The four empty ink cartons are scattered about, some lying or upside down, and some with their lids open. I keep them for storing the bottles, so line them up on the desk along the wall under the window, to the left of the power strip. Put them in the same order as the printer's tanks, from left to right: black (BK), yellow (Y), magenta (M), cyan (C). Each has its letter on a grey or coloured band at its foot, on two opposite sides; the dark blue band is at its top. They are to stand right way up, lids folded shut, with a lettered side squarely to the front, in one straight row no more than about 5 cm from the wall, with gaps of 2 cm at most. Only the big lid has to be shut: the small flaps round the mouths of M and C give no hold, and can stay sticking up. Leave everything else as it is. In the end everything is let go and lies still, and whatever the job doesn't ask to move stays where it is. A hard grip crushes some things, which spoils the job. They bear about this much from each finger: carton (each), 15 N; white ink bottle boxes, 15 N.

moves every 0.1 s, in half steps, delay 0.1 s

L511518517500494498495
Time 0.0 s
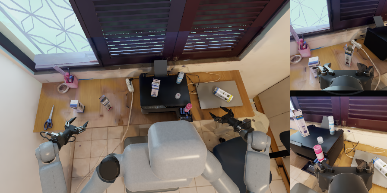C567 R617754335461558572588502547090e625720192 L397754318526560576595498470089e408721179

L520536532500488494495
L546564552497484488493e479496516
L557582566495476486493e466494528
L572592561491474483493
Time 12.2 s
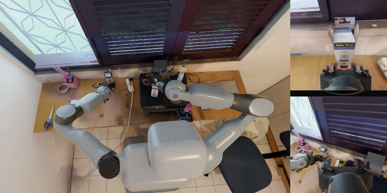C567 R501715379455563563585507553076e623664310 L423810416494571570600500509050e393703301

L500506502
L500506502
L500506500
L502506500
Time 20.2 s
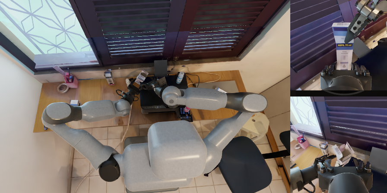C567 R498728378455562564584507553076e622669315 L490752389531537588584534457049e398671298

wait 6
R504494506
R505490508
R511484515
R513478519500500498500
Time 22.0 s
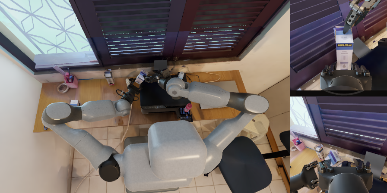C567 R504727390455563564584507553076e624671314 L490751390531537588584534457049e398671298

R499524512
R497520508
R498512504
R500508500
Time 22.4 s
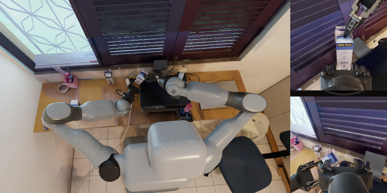C567 R504730392455563564584507553076e624673315 L489752390530537588584534457049e398671298

R498506498
R498506498
R498506498
R500506498
R500506498
R500506498
R507492492 L475510508498494500500
R513478487 L447520516496488498500
R532466502504496498500 L408544529492480495500
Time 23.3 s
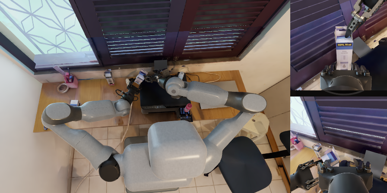C567 R504731391455564563584507553076e625673314 L487752391529537588585533458049e397672297

R549458522508494499500 L387566536490476493500
R576476558510494499495 L381582535491472491500e467556484
R592494587512492497495 L387590532491472489500e471562490
R609516596511494493500e537516461 L398600529491472485500
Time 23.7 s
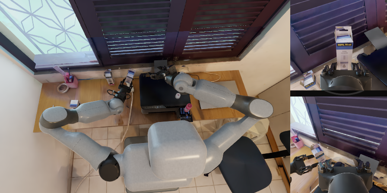C567 R514726397452561563580501560074e631676308 L467764397517540590592525471049e392680294

R613524593507494490500e527504464 L404604529493472483500
R620522585505494488500 L414614528491470481500
R622520583503496488500 L422620528489466481500
R625528569497498488500 L441610534489468481500
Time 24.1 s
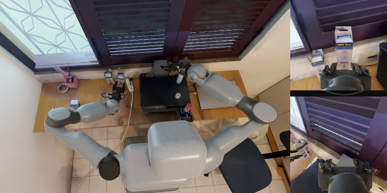C567 R535732414452562562575492566072e636678303 L449784403504543590599510491049e391692297

R628534560493500485500e497474492 L455600541489470483500e523570536
R631540546489500481500e488460495 L464570551493480491500
R632534538488500477500 L468548556496490496500
R629538520482502479500 L470528548498494500500
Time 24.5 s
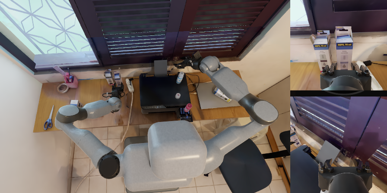C567 R560742424458572555571488569072e636675302 L442801412495548588600499507049e395703304

R628544507478504478500 L471524536
R625548493474502476500e462454519 L485518519
R622550483472502476500e454448525 L488518503
R622548477472500472500 L494518496
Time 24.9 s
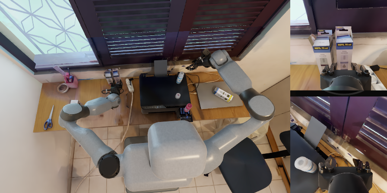C567 R586754422471587539570491571072e631670305 L439804419493548587600499509049e397706306

R616550471472498474500 L496516496
R613558462472498476500 L494512498
R614564456472498476500e451488540 L494510498
R610564454472496476500e449494542 L494508498e506492506
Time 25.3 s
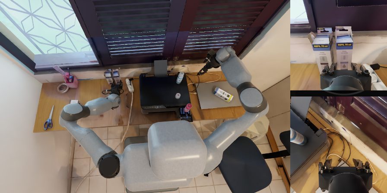C567 R609767414487597519567495574072e623666312 L439805419493548587600499509049e398706307

R612562452472494472500 L496508496e507490509
R610566452476494474500 L494508498
R606568450476492476500 L494506498
R608568450478492476500 L496506498
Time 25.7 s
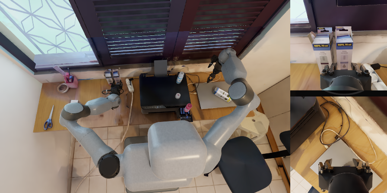C567 R632780403504600499563498578072e615669320 L439805419493548587600499509049e398705307

R608570452480490476500 L498504498
R587558458483492483500
R566546469487494485500e488536521
R535522487495496492500e489516513
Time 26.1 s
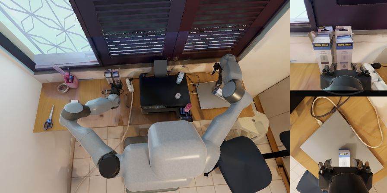C567 R651793394519597486558500582072e614677325 L438806418493549587600500509049e399705307

R510506499
R500496506
R498496506
R498496504
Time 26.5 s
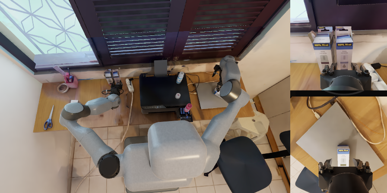C567 R654795392522596485557500582072e612679327 L438806418493549587600500509049e399705308

R498498504
R498498502
R498498502
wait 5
R508518499 L500500500500500500514
R514536497500502500500 L500500500500500500505
R521564488
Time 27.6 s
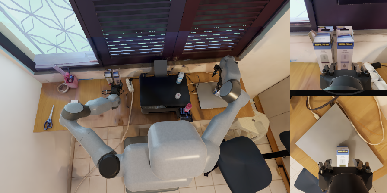C567 R655796393521597486557500582072e612680327 L438806418492549587600500509054e399705308

R523580484498504500500 L502496502
R521574482498504500495 L502492494
R517560485498500500495 L503488486
R509532491498500500493 L506484476
